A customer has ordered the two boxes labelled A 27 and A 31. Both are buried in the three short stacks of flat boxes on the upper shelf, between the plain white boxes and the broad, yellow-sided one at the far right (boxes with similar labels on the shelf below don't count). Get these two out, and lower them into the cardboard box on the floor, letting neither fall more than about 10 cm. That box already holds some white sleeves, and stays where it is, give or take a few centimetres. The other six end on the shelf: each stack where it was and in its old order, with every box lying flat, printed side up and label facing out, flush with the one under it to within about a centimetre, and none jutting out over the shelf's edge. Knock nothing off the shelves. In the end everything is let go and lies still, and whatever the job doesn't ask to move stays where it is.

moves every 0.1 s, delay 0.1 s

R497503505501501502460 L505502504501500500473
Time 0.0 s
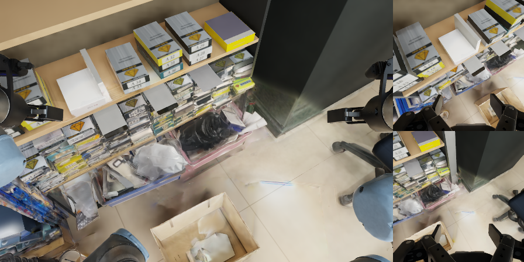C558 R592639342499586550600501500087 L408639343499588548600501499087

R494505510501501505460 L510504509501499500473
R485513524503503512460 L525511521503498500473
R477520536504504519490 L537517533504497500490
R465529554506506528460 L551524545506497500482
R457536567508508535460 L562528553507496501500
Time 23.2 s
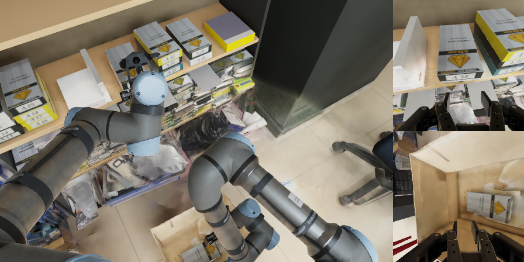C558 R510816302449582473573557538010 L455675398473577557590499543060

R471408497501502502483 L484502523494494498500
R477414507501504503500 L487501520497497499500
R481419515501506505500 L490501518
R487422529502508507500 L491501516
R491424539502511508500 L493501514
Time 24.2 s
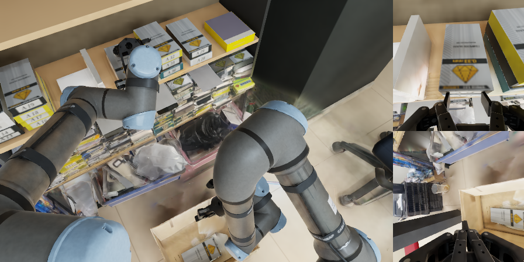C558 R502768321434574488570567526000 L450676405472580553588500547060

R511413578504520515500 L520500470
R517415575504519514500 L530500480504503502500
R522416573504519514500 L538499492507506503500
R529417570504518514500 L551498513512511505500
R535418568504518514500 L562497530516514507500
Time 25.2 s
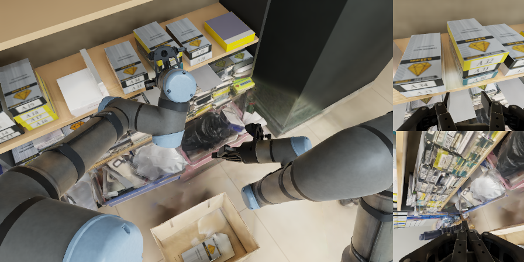C558 R520718364417550523553584507000 L476675411477565573595500530060

R566416561503518514500 L516499510504504502500
R561421557503517513500 L509500505502502501500
R556426554503517513500 L504500503
R544435549503516512500 L502500501
R534442546503516512500
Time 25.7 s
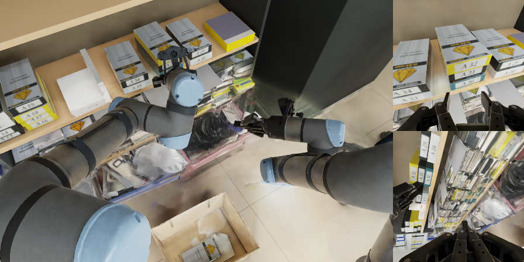C558 R538695382417538540542591501000 L480675413479562575596500527060

R518449544504517513500
R506455543504518513500
R489464542504519514500
R476470541504520515500
R458477541505522517500
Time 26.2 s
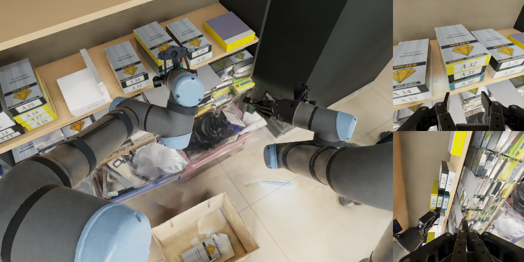C558 R541681395422525557529596498000 L480675413479562576596500527060

R444481541505523519500
R428485544505525520500
R416488548505526521500
R412491553505523519500
R411493557504519516500
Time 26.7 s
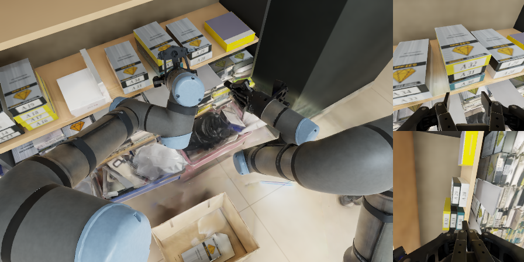C558 R521676409435508576510599498000 L480675413478562576596500527060

R421496556503513512500
R431498554502508508500
R447500544501505504500
R460501535500502502500
R474502523
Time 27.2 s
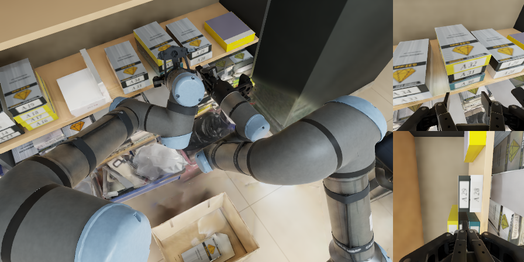C558 R500674424444500583500600500000 L480675413478562575596500527060

R484502514
R491502507
R495502504
R498502501
hold
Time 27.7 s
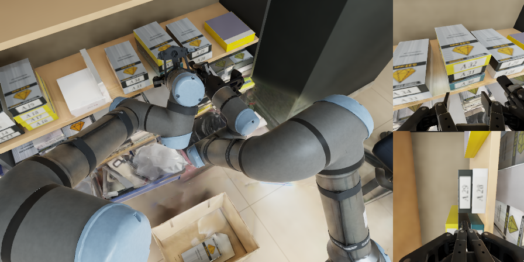C558 R496674428444500583500600500000 L480675413478562575596500527060

hold
hold
hold
hold
hold
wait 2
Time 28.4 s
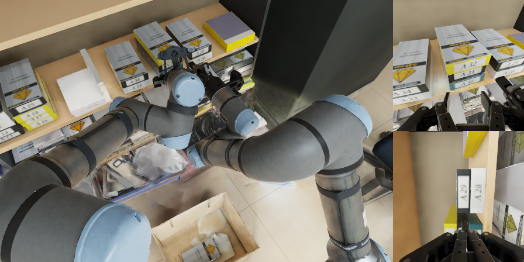C558 R496675428444500583500600500000 L480675413478562575596500527060

R500498500
R500497501
R500498501
hold
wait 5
R496501506 L496500507
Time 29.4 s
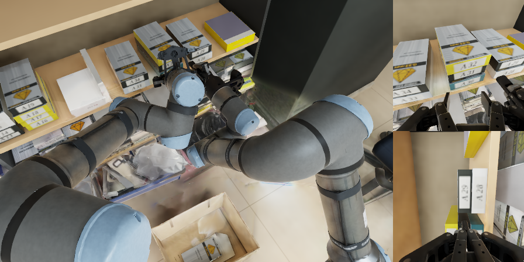C558 R496674428444500583500600500000 L480675414478562575596500527060

R492501512 L492500513
R485501522 L486500523
R480503531 L480500531
R480503531 L480500531
R481503529 L481500529
R485503520 L489500522
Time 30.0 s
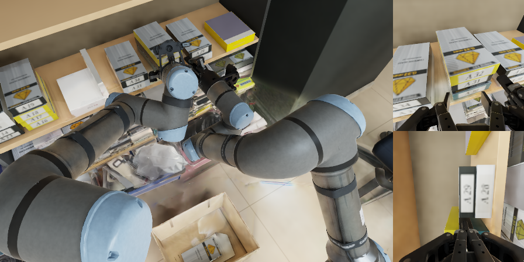C558 R491674435444500583500600500000 L475675421478562575596500527060

R488503511 L497500517
R491503504 L503500512
R492503500 L506501509
R494504499 L506501506
R495504499 L505501504
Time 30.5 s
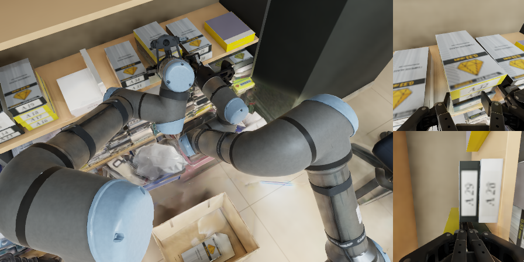C558 R489674438444500583500600500000 L474674425478562576596500528060

R499504495 L507501498
R501504490 L509501493
R507503482 L514501485
R512503475 L519501477
R515501470 L523501472
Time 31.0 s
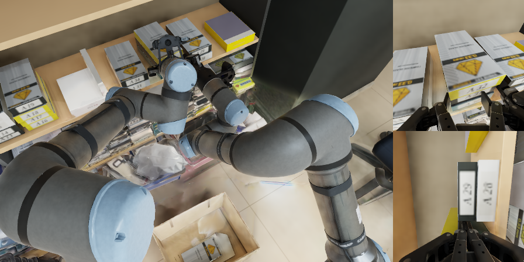C558 R490674436445500583500600500000 L476674423478562575596500528061

R517501467 L524501469
R515501470 L522500472
R512501475 L519500477
R510500483 L510500481
R509500491 L502500483
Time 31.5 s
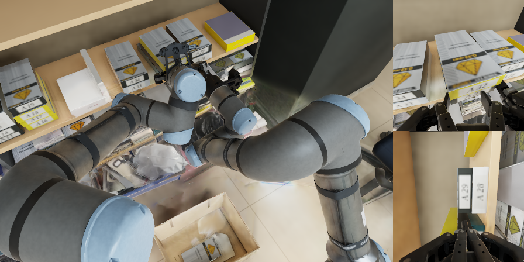C558 R496674428444500583500600500000 L481675415478562575596500528061

R511500495 L501497482499497499500
R515500497 L502494480498493499500
R519501491 L509489479496487498500
R522501484 L514485479494482498500
R522501479 L520481490494479498500
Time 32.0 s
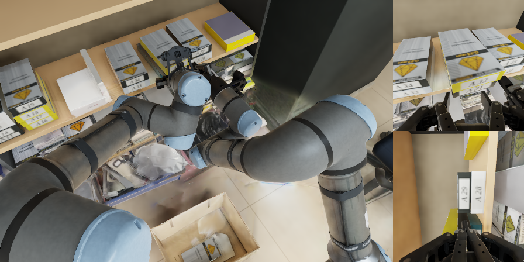C558 R500675425444500583500600500000 L483673409472565571593500536060

R522501476 L523480500493477497500
R518501479 L521483506495480498500
R514501483 L518487509495483498500
R509500489 L512491507497489499500
R506500493 L508495505498493499500
